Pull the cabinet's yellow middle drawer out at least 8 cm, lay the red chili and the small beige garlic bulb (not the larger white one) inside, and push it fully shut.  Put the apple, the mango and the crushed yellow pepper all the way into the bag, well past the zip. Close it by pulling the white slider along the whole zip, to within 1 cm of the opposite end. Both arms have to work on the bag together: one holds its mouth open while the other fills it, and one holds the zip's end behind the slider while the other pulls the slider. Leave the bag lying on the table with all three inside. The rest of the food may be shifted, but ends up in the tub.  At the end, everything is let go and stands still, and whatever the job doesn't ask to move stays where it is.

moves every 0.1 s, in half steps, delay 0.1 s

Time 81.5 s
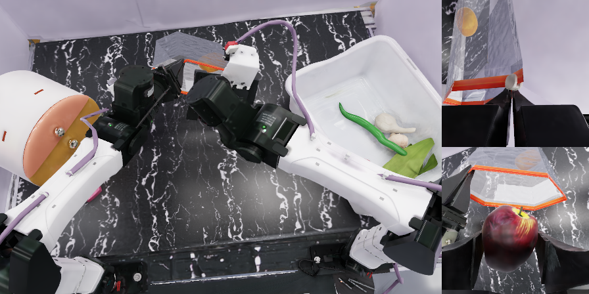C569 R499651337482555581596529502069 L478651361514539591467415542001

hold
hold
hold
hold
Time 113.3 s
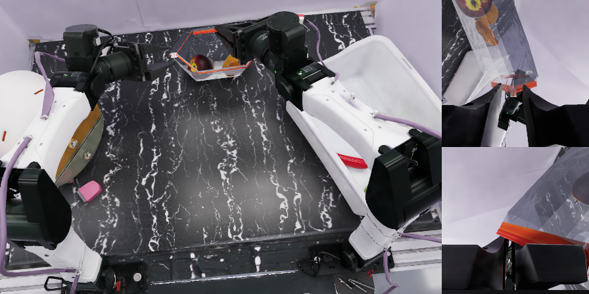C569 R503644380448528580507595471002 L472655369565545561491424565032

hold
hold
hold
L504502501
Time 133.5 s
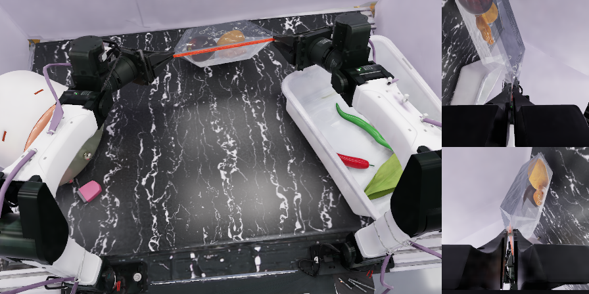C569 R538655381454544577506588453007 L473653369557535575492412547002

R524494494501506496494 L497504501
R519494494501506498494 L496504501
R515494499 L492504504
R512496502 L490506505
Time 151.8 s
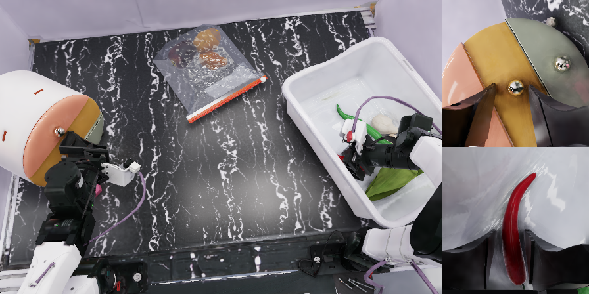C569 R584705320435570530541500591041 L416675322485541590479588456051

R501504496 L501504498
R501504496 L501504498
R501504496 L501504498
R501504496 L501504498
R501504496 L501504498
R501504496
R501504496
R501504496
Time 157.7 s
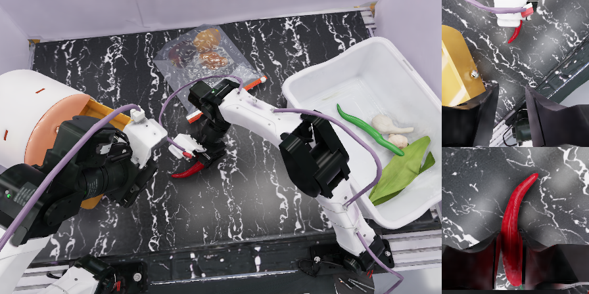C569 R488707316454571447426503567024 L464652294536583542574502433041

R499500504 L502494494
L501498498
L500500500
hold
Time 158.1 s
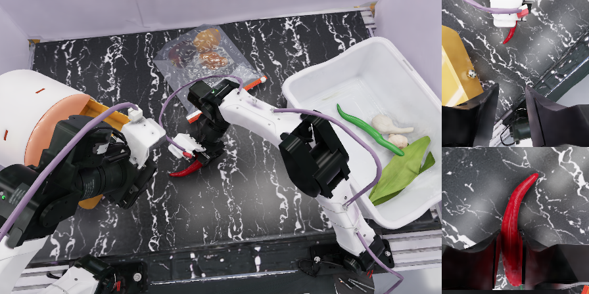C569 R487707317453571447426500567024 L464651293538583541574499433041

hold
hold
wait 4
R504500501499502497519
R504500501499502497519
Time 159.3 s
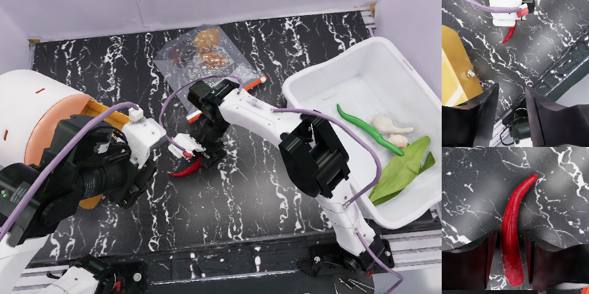C569 R487707317453571447426500567041 L464651293538583540574499433041

R504500499
R511478506
R515456512
R527422520
R533388527
R555372526499516497500
R572374517496530492500
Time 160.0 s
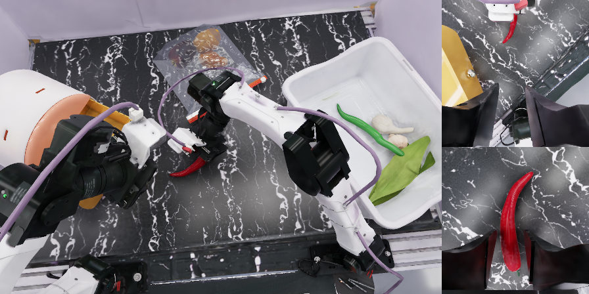C569 R489701321453572449426500567041 L464651293538583540574499433041

R596382500493550483500 L507514509
R602372494494566481500 L515530518
R606372493499578480500 L527554531503500499500
R603378503501584479500 L535578540
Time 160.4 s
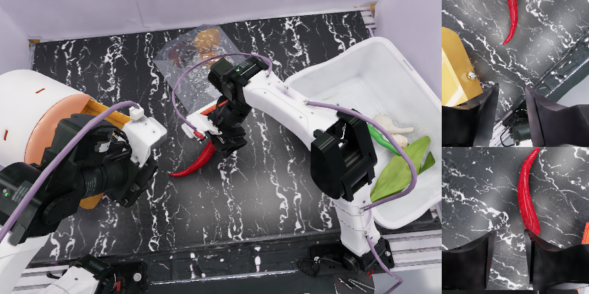C569 R503690321452576456442510581041 L465652294538583541574499433041

R601392508503586480505 L543588547503498499500
R601402508502588477505 L547584553506498496500
R606410506500588477505 L549580558508498494500
R607410502500588477500 L549578558511498493500
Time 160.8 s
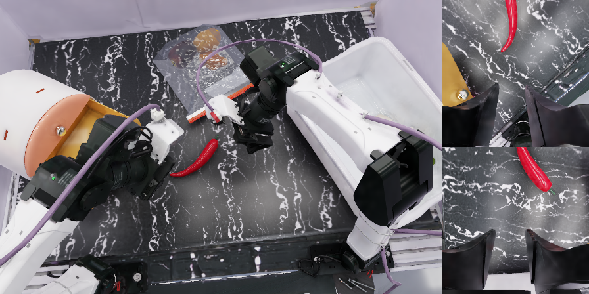C569 R519678322450583476479515597046 L470665299538584539573499432041

R610414501500588477500 L551578559511498493500
R615422494498588476500 L550580556511498493500
R619432489497588473500 L547572553508498494500
R620440485497588473500 L545566548508498494500
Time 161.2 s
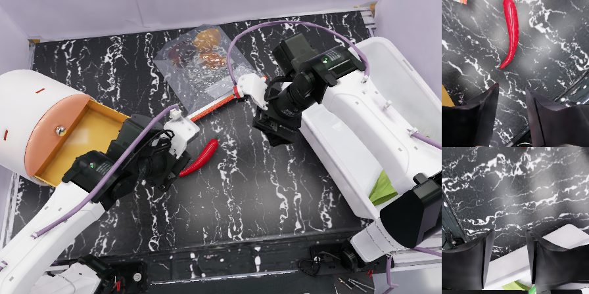C569 R534669325455589497521514597047 L476677306539583540573499432041

R621450483497588473505 L535550538508498494500
R621456483498588476505 L528542529508498494500
R618462485504590482505 L515526516506498496500
R615466486510590489500 L510518508505498498500
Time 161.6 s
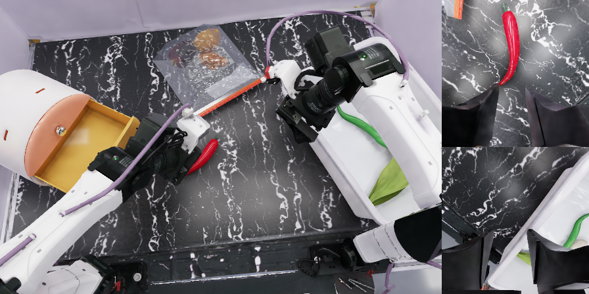C569 R551665325470595511560510580051 L481684312541581542573499432041

R611472486517590493500 L504514499
R605474497525588496500 L501516496
R600480506529588497500 L500518494
R597486513531588496500 L499518491
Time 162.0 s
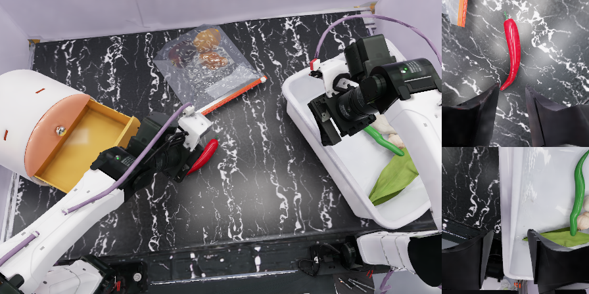C569 R568666322484596522588503548052 L482684314542580544573499432041

R598494518531588496500 L499516491
R599498520534588495500 L499508496
R602500524534588495505
R602502524536588494505
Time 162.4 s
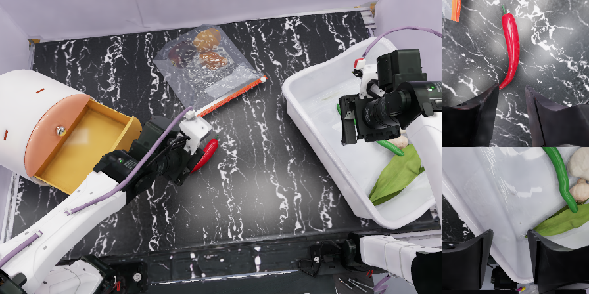C569 R583670322500595532600498508053 L482687312541581543573499432041

R603500526537588492505
R605502527538588490500
R607500528538588488500
R609500528538590488500
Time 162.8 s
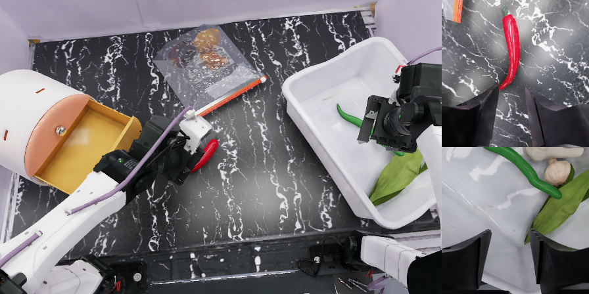C569 R598676323518592535594495467058 L482686313541580544574500432041

R603496526536584487500
R597492526536578487500
R580490524530564487500
R567490522525552490500
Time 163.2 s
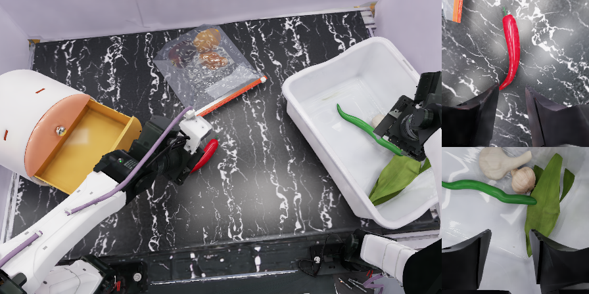C569 R611680324535588533575496434058 L482686313541580544574500432041

R546484521520534490500
R531478515518522492500
R521476512515514493500
R518476509513510494500
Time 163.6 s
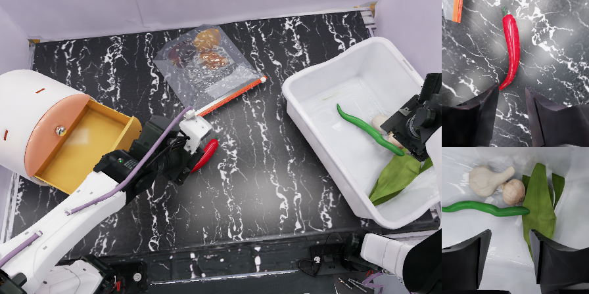C569 R616682325541586532564498423058 L482686313541580544574500432041

R516476508513508494500
R517476506511508493500
R515478505511506493500
R509480503508504494500
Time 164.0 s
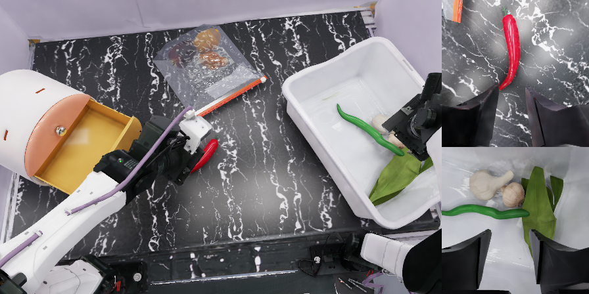C569 R617681326543585532562498422058 L482686313541580544574500432041

R505482504508502496500
R501488503
R499494502
hold
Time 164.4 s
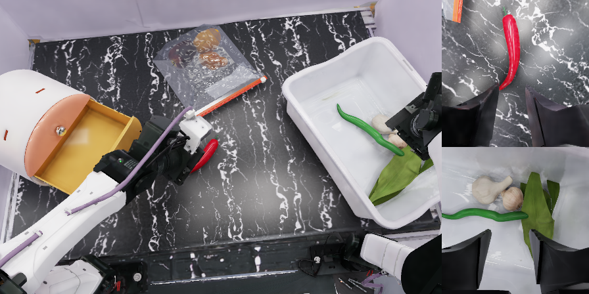C569 R618679326545582534561500421058 L482686313541580544574500432041

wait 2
R501500503496490499500 L505516504501500498500
R503502503492480497500 L511532510503498497500
R504506506486464493500 L520558520506498494500
R506508508482450491500 L532574530510498491500
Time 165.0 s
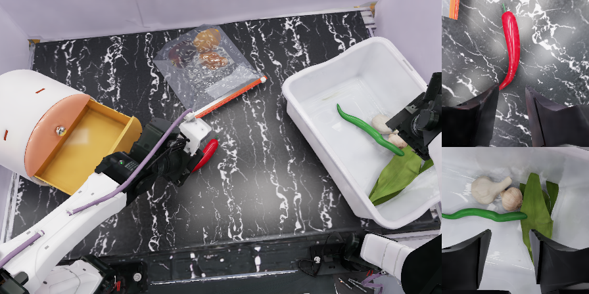C569 R619679326545582534563498422058 L482689312541580543574500432041

R504510512477438492500 L536576536510498489500
R504514514476434491500 L536564541512496489500
R503516516475430493500 L538544543512496489500
R501514520476428491500 L537532545512498489500
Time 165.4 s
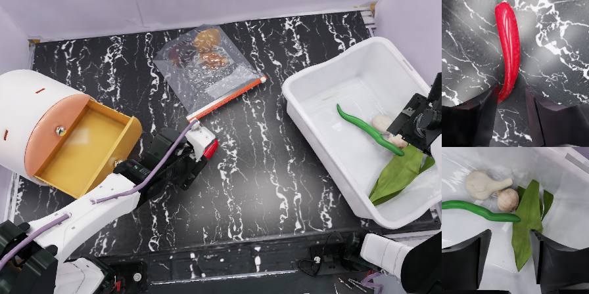C569 R620680326541583536578488439058 L484702313541580544574499432041

R503512522477428492500 L533534539509498493500
R504508525477428492500 L527540533506498494500
R504508525479432493500 L519530524504498495500
R503506522481436493500 L515518518504498495500
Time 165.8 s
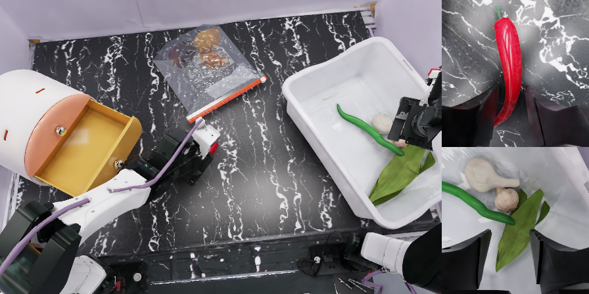C569 R621682326535586538591478466058 L488707318543577547574500433041

R500508519484446497500 L508516507
R498506516486456497500 L506516502
R497504516491468501500 L502516501
R495504513495478502500 L502516501
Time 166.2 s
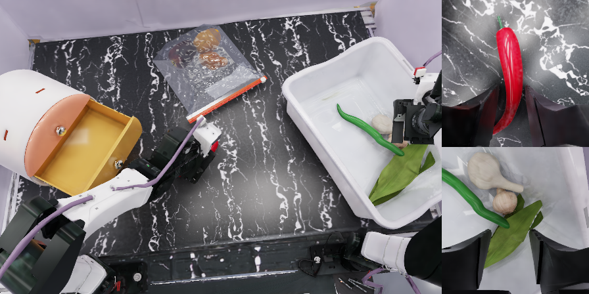C569 R623682328530587538595472487058 L489707320545575549574500433041

R492504510496484505500 L501516498
R492504510496488505500 L499516496
R493506508498490506500 L496516492494500504500
R494506506498492506500 L494516492494500504500
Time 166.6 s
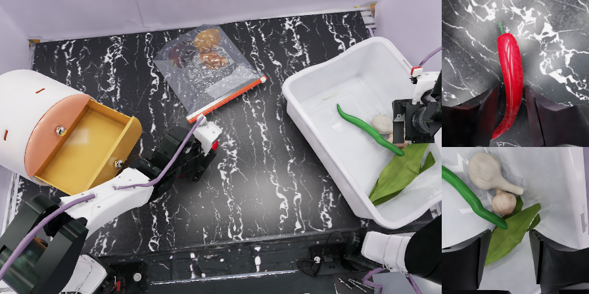C569 R623682329529587539596471493058 L490707321546574550574499433041

R493506502497494503500 L493516491494500506500
R496502501 L493516491494500506500
L493516489494500506500
L493516489494500506500
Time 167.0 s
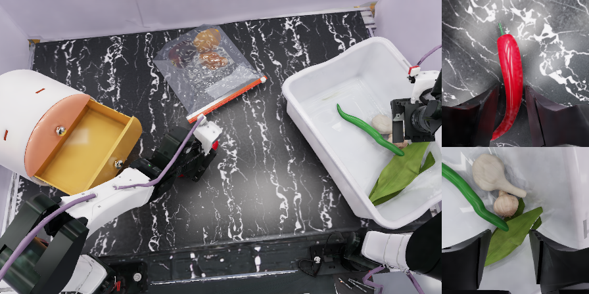C569 R622683329527588539596473496058 L490707321546573550575499433041

L493516491494500506500
L493516491494500506500
L493516489494500506500
L493516489494500506500
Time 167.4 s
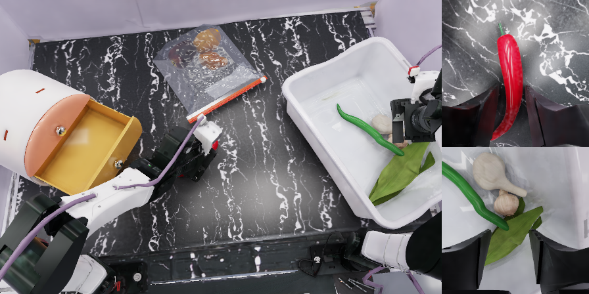C569 R622683329526588538596473496058 L490707321546573550575499433041

L493516489494500506500
R501506504496492499500 L496506494497500503490
R503510510491482495500 L500498500500500500490
R507518515484468490500 L498498499500500500478
R508524520479456486500 L496498501500500500484
R506528524476448485500 L496498499500500500480
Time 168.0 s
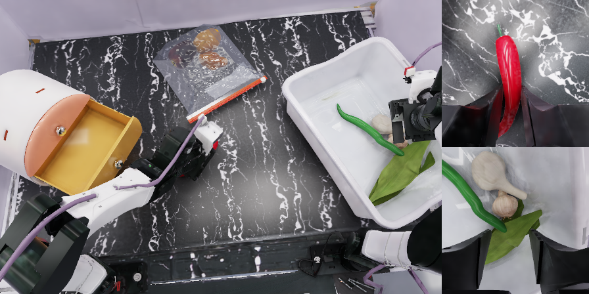C569 R623684330525590536596471504058 L491707321546573551575499433025

R506528525476442483500 L496498499499500502485
R506528524480448484500 L496500499499500502479
R508530520484454486500 L496500499499500502479
R506536519491470488500 L493478495499500502479
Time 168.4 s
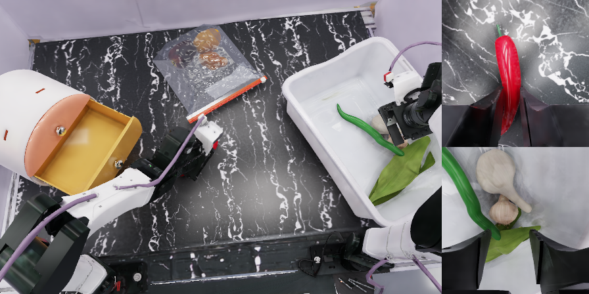C569 R624689333522593531590468531058 L491707321546573551575499433022

R507542517496480492500 L492456493
R499544510500490494500 L485420488
R492548497501494496500 L483386488
R481540487 L473348492506500496490
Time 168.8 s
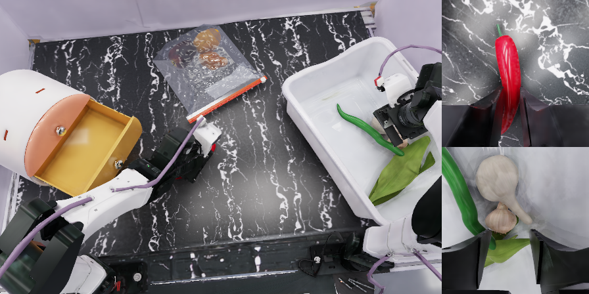C569 R624694335521593531586467540058 L489705318544576548575499434022

R477528481 L466324494511500493490
R473518480 L439322487511500493490
R474508478 L423330477510502497490
R495504483506502496500 L410340466507504498490
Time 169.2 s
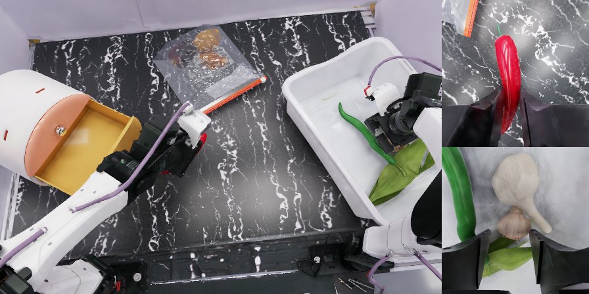C569 R621700332520594529584469543058 L482683318543574552577500436022

R512508489506504496500 L407346458507506498490
R527516497505504498500 L397358450509506499490
R533524497 L389368443513506498490
R529532497 L375396439520506499490
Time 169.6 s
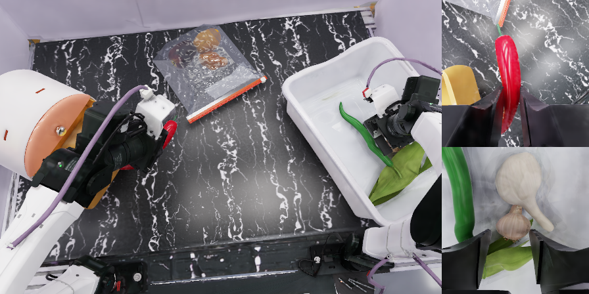C569 R621699332521593531584466542058 L466663314540573556580502440022

R520542499 L369416438526506499490
R508536496 L373444457525510501490
R506526496 L387460477522514499490
R504518495 L416480504515522499490
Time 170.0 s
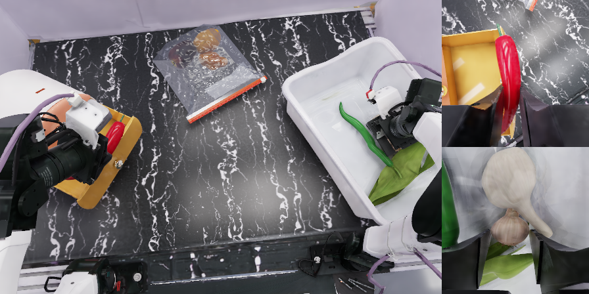C569 R624703332522593531584466542058 L441653307534568565585507449022

R503514492 L437486522513526498490
R501516492 L464480530518528498490
R501516490 L477470528520526499490
R501514492 L493462519522520499490
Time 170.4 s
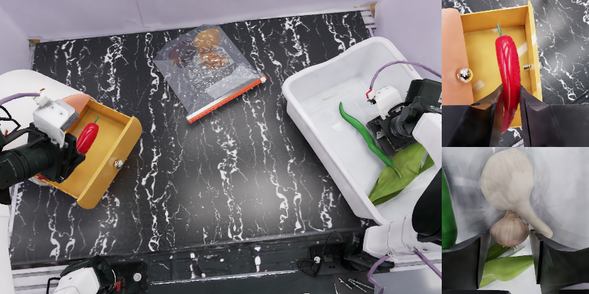C569 R625703332522592531584465542058 L427658310536570561584503446022

R501508496 L507448511525518501490
L513452507523514500490
L513454507520512499490
L511454506520510499490
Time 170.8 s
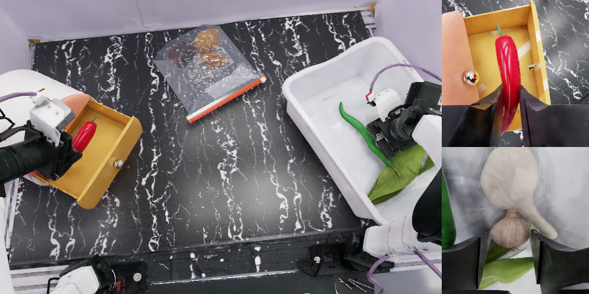C569 R625704331522592531584466542058 L426658311539569561582505443022

L511456506518508498490
L509460503517506500490
L508472501511504500490
L504486499506502500490
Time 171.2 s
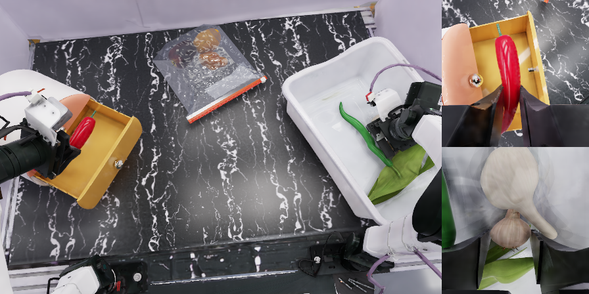C569 R625704332522592531584466542058 L427653311541565564580508441022

L501496503
L499504502
L497506501
L497506501
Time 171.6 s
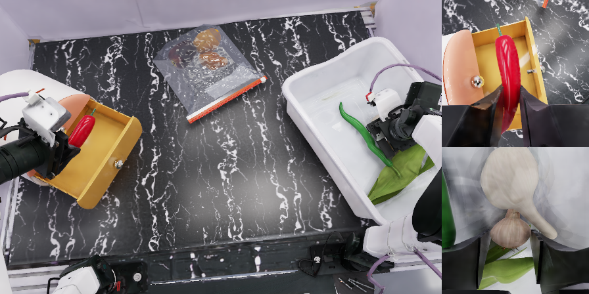C569 R625704332522592531584466542058 L428652311542563566580510440022

L497504501
L497506501
L497506501
L497504501
L497504501
L497504501
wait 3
R498502499500500500481 L500516500496506505490
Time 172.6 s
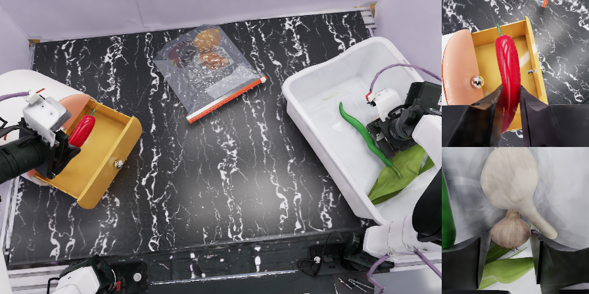C569 R625704332522592531584466542058 L428652311542563565580509440022

R498502499500500500481 L502532501493512508490
R501502498500500500460 L504554501486522516490
R501500498498500499460 L504574499482528521490
R501500498498500499460 L504580495483526519490
